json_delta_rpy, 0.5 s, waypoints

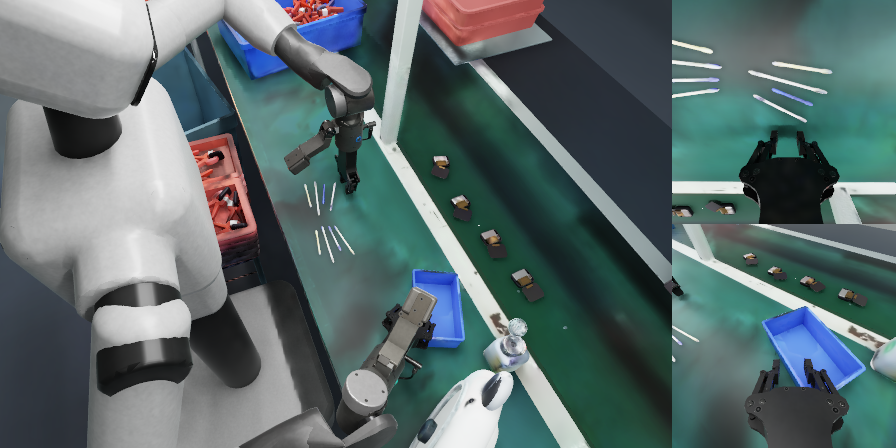R 382 -204 44, 70 50 -51, 59 -81 2, 36. L 385 152 20, 0 1 -100, 2 100 1, 29. Camera 128 -433 817, 20 51 -83, 93 -37 0

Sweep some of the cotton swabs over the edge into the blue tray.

{"right": {"position": {"x": -0.7, "y": 2.1, "z": 1.2}, "rotation": {"roll": 0.3, "pitch": -0.3, "yaw": 0.2}, "grip": 0.00}, "left": {"position": {"x": -0.1, "y": 0.8, "z": -10.4}, "rotation": {"roll": 0.1, "pitch": 0.0, "yaw": 0.1}}}
